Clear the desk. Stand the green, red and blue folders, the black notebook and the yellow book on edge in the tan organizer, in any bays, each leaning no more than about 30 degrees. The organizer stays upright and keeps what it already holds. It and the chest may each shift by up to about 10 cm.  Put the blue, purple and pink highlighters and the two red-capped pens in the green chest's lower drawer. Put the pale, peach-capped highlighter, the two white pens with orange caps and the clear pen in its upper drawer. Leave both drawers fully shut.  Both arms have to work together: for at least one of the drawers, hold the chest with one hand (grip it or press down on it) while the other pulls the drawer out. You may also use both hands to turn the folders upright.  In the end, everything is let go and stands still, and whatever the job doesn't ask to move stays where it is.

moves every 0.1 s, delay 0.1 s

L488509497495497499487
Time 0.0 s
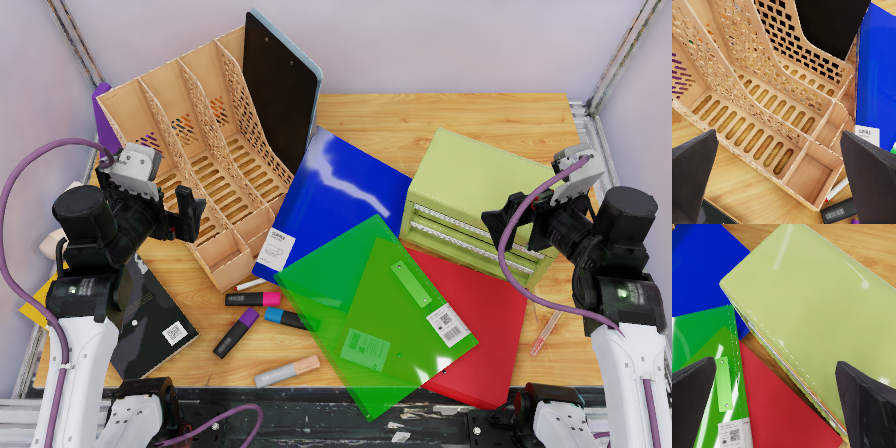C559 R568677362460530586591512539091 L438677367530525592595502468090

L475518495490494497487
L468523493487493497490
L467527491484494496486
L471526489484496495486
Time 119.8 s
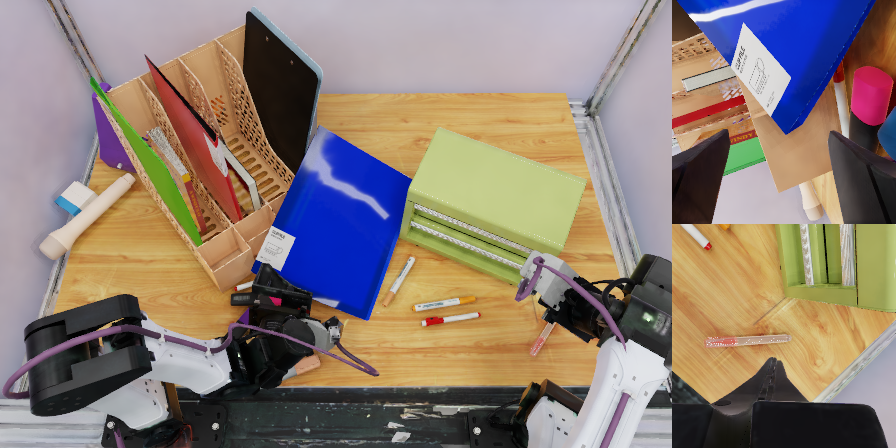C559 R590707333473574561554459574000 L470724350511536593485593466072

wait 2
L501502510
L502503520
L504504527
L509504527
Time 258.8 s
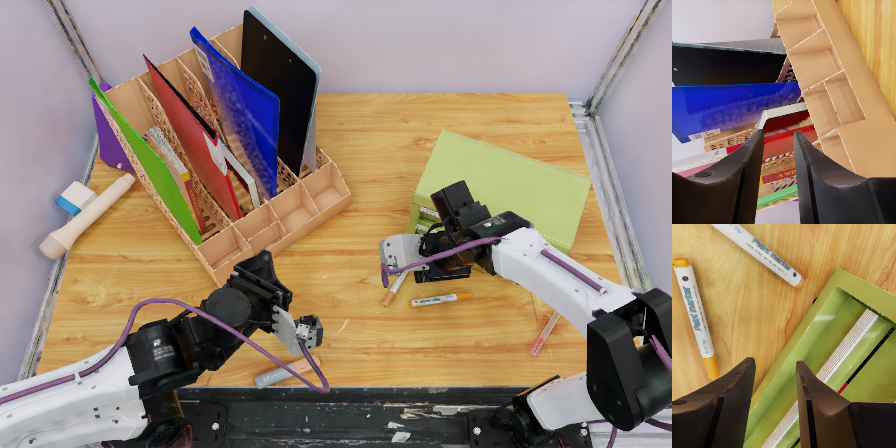C559 R547726361469591528488467593032 L475695345550536578489593464023

R510522453479498495500
R510522455479499495500
R512520459481499495500
R513518465484500495500
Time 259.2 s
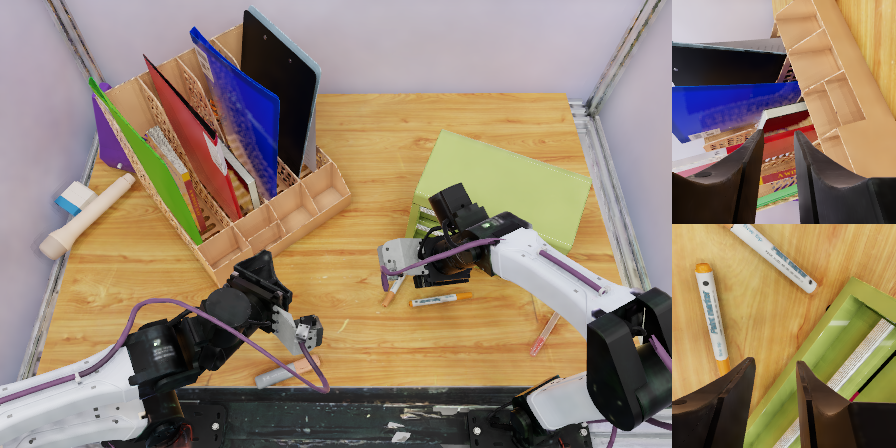C559 R546727358468592524486470594032 L475695345550536578489593464023

R513515471487501495500
R512511478490501495500
R509506485493501496500
R506503491496501498500
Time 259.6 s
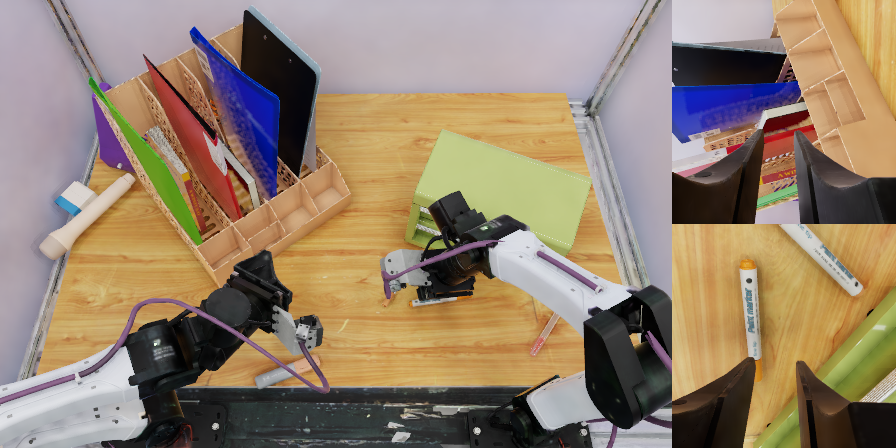C559 R548731351470595513484482597032 L475695345550536578489593464023

R503501495
R502500499
hold
R500499502
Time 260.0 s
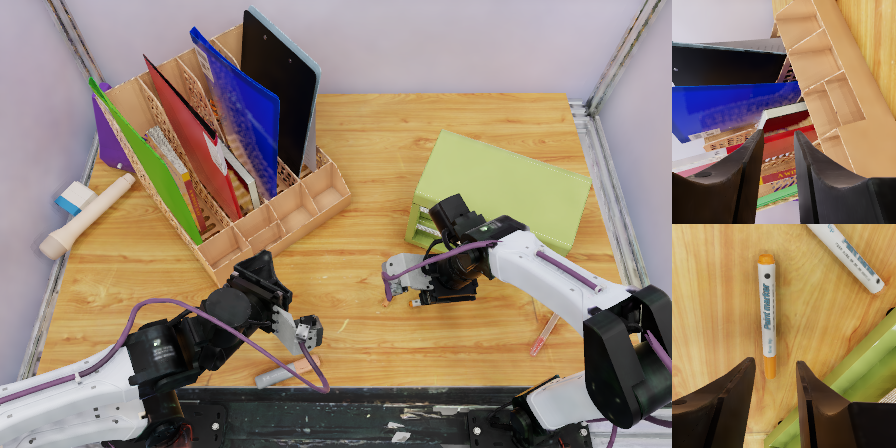C559 R549731348472596510485486598032 L475695345550536578489593464023

R500499503
R500499503
R500499503
R500499502
R499499502
R499499502
R499499502
R500499502
R500499502
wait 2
